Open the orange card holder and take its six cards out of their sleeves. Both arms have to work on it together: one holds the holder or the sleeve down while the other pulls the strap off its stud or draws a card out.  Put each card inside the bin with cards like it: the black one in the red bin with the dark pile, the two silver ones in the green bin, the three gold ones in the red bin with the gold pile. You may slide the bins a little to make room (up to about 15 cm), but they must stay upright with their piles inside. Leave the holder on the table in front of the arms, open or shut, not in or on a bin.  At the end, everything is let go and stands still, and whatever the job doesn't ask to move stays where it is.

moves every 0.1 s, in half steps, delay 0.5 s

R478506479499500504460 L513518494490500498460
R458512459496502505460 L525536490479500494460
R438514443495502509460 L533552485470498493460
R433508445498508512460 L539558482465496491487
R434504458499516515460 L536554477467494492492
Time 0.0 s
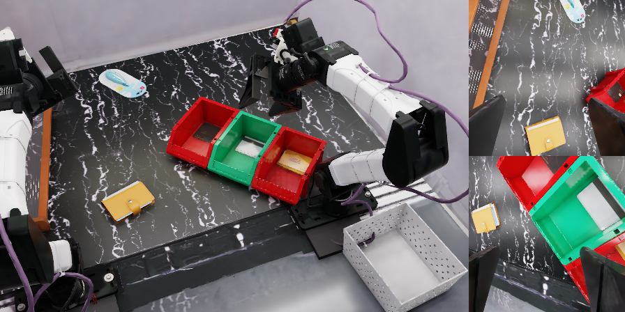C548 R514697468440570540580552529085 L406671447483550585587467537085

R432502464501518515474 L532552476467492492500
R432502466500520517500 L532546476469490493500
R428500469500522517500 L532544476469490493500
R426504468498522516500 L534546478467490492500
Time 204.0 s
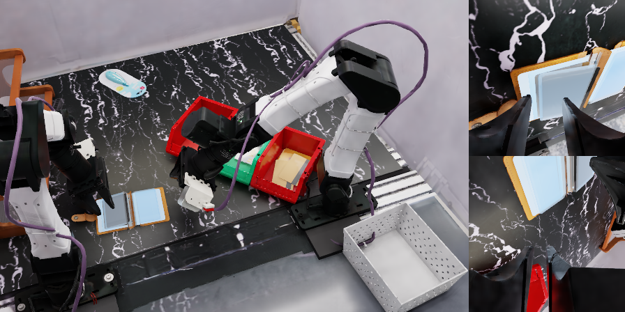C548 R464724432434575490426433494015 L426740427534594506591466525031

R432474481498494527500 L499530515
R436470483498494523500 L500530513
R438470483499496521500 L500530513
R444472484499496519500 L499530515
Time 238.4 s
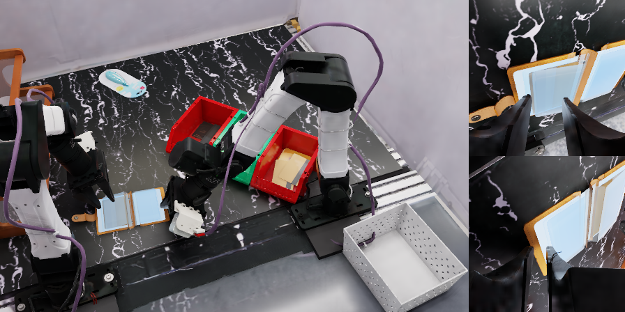C548 R460740425438577482423437498015 L426737430533594508591466525031

R499506502
R499506502
R501506503
R501506503
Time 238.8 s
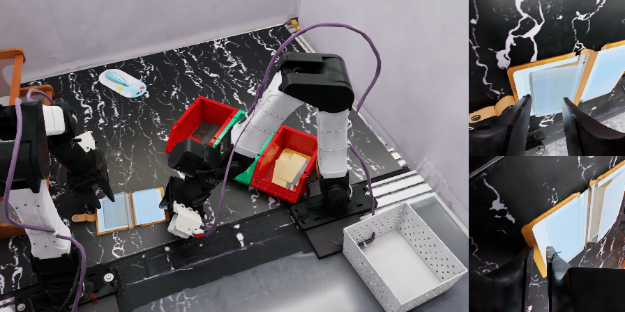C548 R459741425437576482423436498015 L426737430533594508591466525031

R501506503
R504506501 L501510498
R504506501 L501518496498502499500
R504506501 L501528496
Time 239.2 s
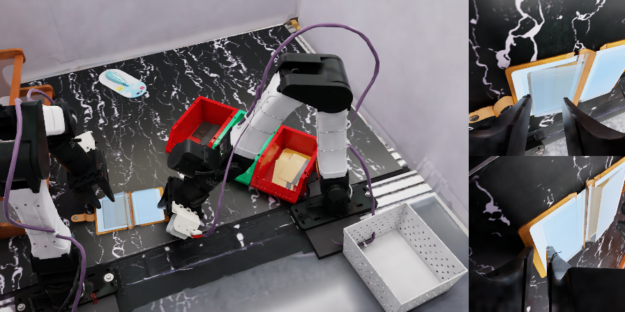C548 R459740425436575483424435499015 L426737430533594508591466525031

R504506501 L501536496
R504506501 L508530496
R504506501 L511520498
R504506501 L514508497
R503506503 L514500497
R504506501 L516492497
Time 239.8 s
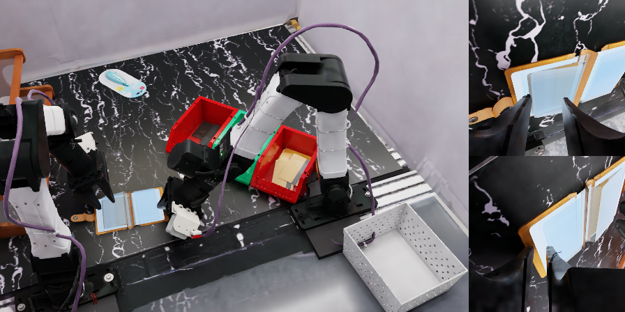C548 R458740425436575483424435499015 L426738430533594507591467526031

R504506501 L518484498500498494500
R502506501 L520470503503498486500
R504506501 L526458505506496479500
R504506501 L536444507507496475500
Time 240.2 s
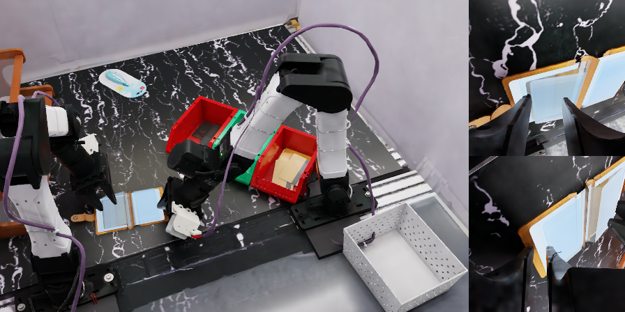C548 R458740425436575483424435499015 L427739430532595506592468523031

R504506501 L543436510509496469500
R504506501 L553438511507498470500
R504506501 L559444513505498474500
R504506501 L563454513504498478500
